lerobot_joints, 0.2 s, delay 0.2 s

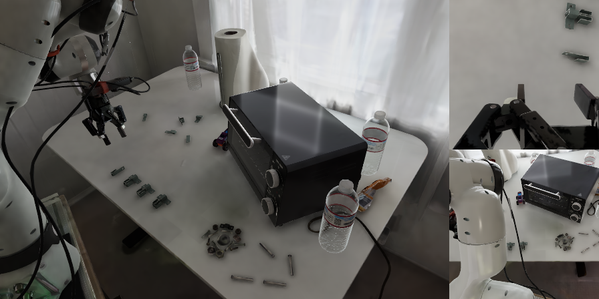R joints 10 44 56 -119 -53 104 -18, 257 377 69, 7 -49 -87, -89 -43 17, 60. Camera 190 -541 647, 35 70 -62, 86 -51 -9
{"j1.pos": 10.3, "j2.pos": 43.7, "j3.pos": 56.1, "j4.pos": -119.1, "j5.pos": -52.9, "j6.pos": 103.9, "j7.pos": -17.8, "grip.pos": 69}

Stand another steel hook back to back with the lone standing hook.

{"j1.pos": 2.0, "j2.pos": 51.6, "j3.pos": 59.7, "j4.pos": -110.0, "j5.pos": -49.1, "j6.pos": 111.2, "j7.pos": -40.6, "grip.pos": 69}
